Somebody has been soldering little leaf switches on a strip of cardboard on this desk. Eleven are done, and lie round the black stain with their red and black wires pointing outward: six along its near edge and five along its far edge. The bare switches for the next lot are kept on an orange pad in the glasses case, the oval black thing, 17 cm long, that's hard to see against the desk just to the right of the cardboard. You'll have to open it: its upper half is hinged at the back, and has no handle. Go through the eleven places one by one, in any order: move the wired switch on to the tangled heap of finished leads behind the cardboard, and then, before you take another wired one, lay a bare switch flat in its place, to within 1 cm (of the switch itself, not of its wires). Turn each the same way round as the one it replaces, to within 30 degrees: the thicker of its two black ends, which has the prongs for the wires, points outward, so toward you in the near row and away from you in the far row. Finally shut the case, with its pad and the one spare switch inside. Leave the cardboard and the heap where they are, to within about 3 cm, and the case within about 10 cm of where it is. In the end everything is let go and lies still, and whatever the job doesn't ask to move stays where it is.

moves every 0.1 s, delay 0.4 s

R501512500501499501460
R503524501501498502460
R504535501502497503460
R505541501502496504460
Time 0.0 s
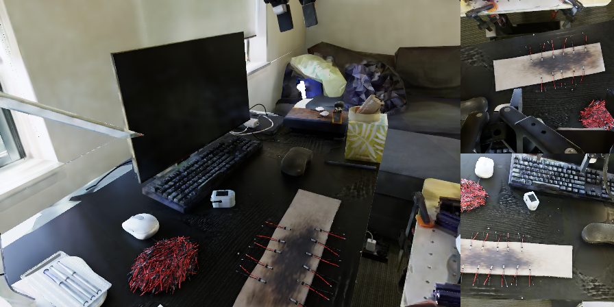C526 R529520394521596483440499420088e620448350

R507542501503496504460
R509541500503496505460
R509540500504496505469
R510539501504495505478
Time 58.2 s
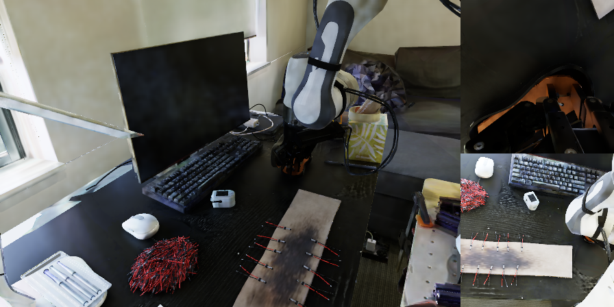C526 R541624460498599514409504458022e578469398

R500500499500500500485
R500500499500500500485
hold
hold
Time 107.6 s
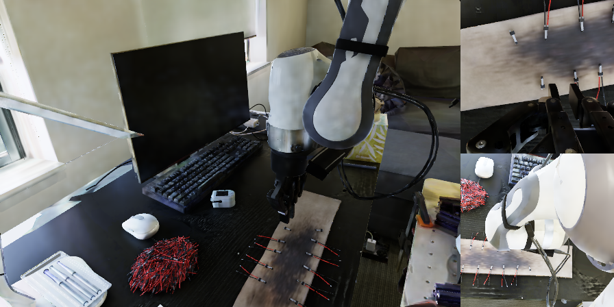C526 R526615392500600500440500420017e582455368

R499502501
R499502501
R499502501
R499502501
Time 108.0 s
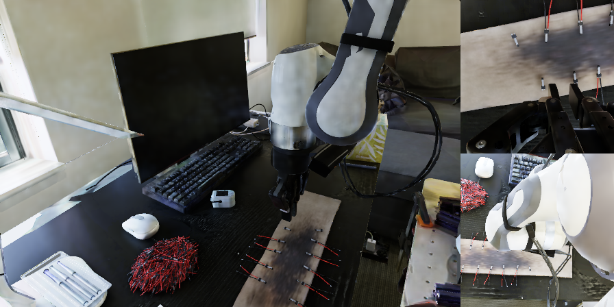C526 R527614392500600500439500420017e584454368

R499502500
R499502500
R499502500
R510506495500500499513
R522510490500500499513
R533513485500500500496
R538514483501501501488
R531514485501501502486
R524513488501501503495
R512516492502500503500
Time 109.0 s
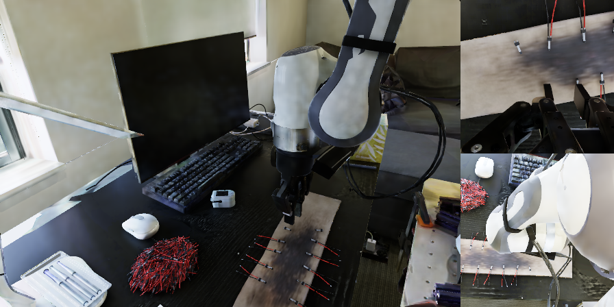C526 R531616390503600499439501420030e584454368

R504521496501500503500
R499521498
R497519499
R495515500
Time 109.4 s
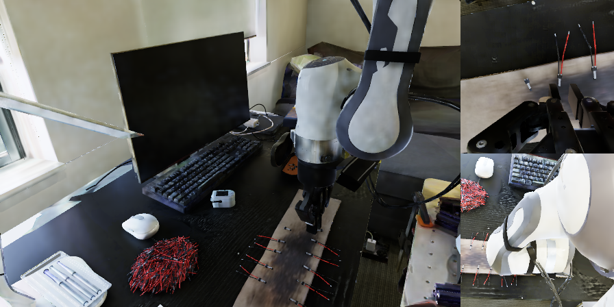C526 R541620387503600499439501421017e582455368

R493510501
R492507501
R491505501
R492503501
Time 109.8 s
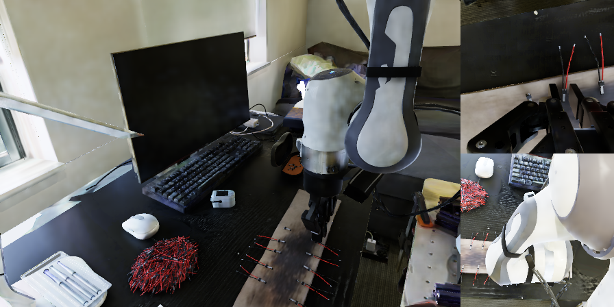C526 R542625386503600499439501421017e578457370

R492502501
R492502501
R492501501
R494502501
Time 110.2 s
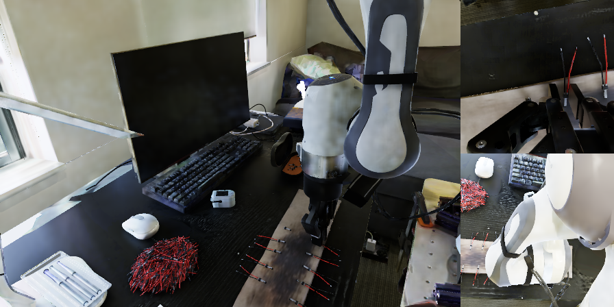C526 R542627386503600499439501421017e576459371

R496501500
R498501500501501500483
R499500500501500500483
R500500499500500500486
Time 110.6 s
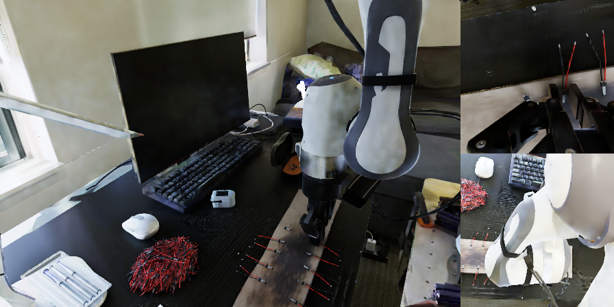C526 R541627386501600499439500421017e575459371

R501500500500500500495
hold
hold
hold
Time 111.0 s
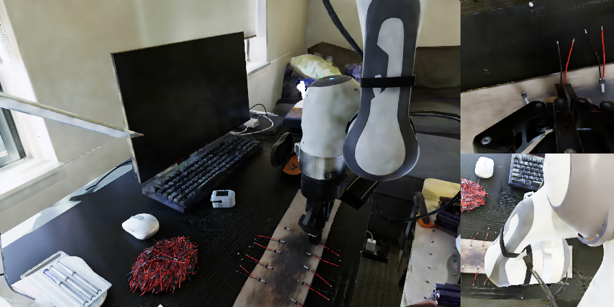C526 R540627386500600500439500421004e575459371

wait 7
R501497500
R501494500
R501486500
R501478500
R498471502
R496467502
R497471501
R500478500
R503485499
R505490498
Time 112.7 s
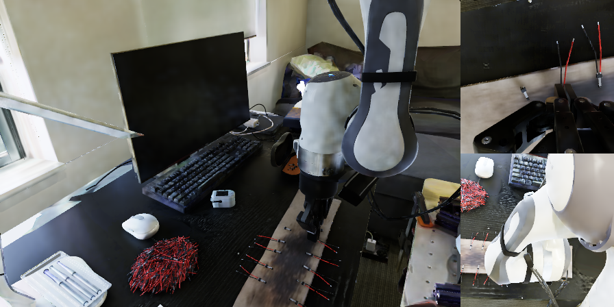C526 R539624387500600500438500421004e578457370

R506492497
R505492497
R504492498
R502494499
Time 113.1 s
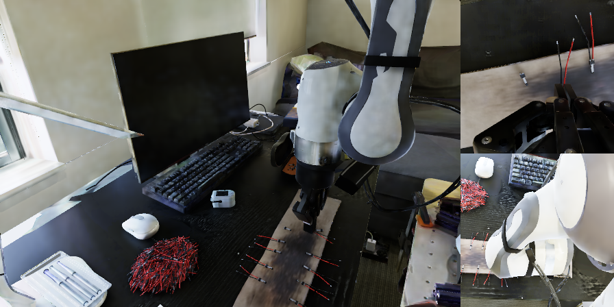C526 R537620387499600500438500421004e582455368

R501496499
hold
hold
hold
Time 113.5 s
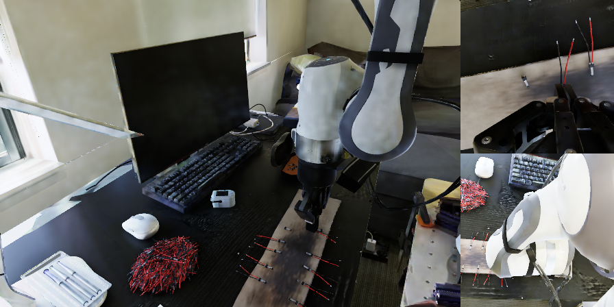C526 R538618387500600500438500421004e584454368

R499502500
R499502500
R499502500
R499502500
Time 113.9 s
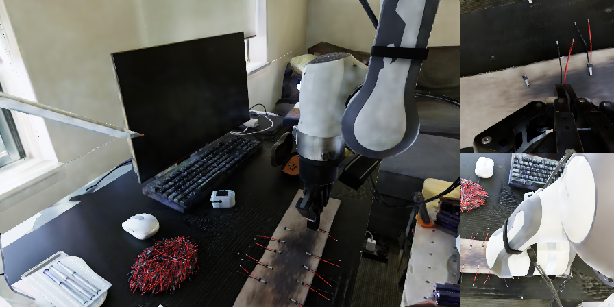C526 R539618387500600500438500421004e586453367

R499502500
R499502500
R499502500
R486501498501498500496
R474500496
R462499494501497500496
R455499493500497500496
R453499493500497500496
R453500494500497500495
R454501493500497500496
R454501491500497500496
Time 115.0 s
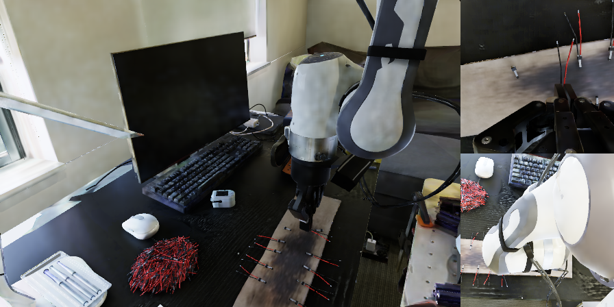C526 R531616385499600501441500419004e584454366

R453501490500497500496
R453501490500497500496
R452501490500497500496
R453502490500497500495
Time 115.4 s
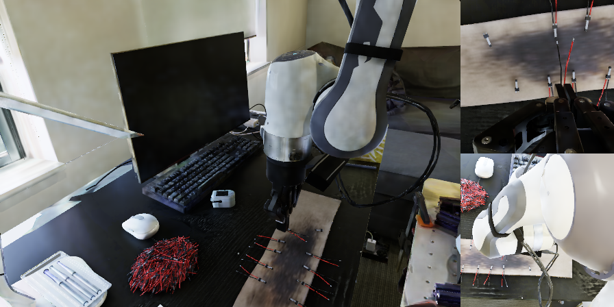C526 R519615383498600501445500417004e580456365

R453504490500496500496
R453505490500496499496
R452506489500497499496
R451507489500497500495
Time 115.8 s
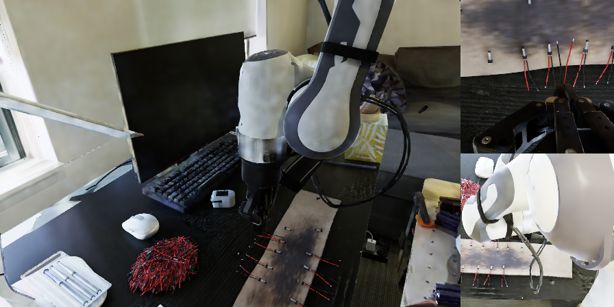C526 R506614381497600502448500414004e575458365

R451507489500497500496
R452507489500497500496
R452507489500497500496
R452507489500497500496
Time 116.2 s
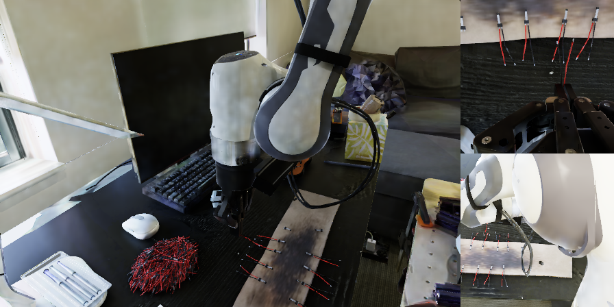C526 R494614379497600502452500412004e570461364

R451507489500497500496
R451508489499497500496
R451510489499497500496
R451512489499496500496
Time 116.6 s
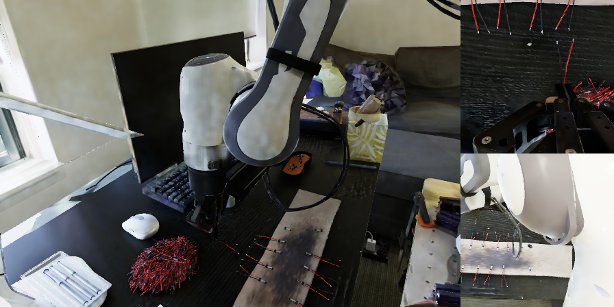C526 R481614377496600503456500410004e564465364

R452514489500496499496
R455514489500496499496
R462513490500497500496
R474514493
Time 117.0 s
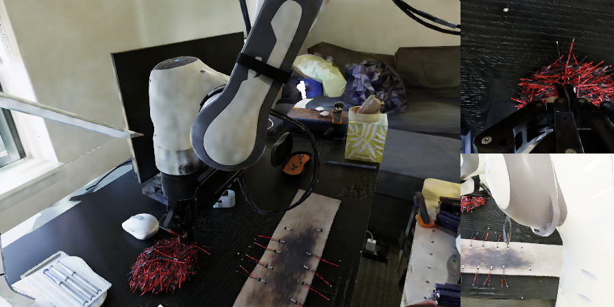C526 R469614374495600503459500409004e558470363

R484514495
R491513497
R494511497
R494508497499499499522
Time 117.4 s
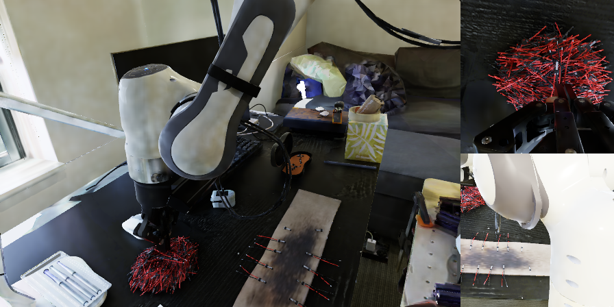C526 R459616372494600503462501408004e553476363

R495505497499500500522
R495504497499500500520
R495504497499500500511
R495504497
